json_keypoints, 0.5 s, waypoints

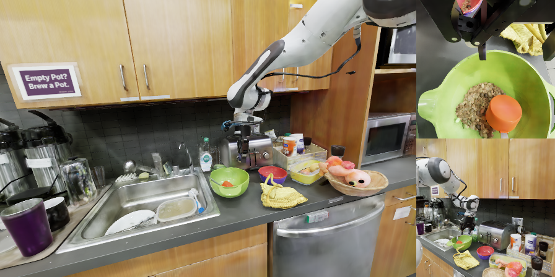R 599 158 159, -18 21 -96, -87 41 25, 69. Camera 80 537 409, 90 -38 -21, -40 -91 -8
{"arm": {"points": [620.4, 133.1, 274.4, 637.5, 139.7, 147.7, 559.8, 176.3, 170.3]}}

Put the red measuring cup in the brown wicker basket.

{"arm": {"points": [640.8, 197.4, 231.6, 653.3, 203.8, 104.5, 581.7, 249.4, 130.7]}}
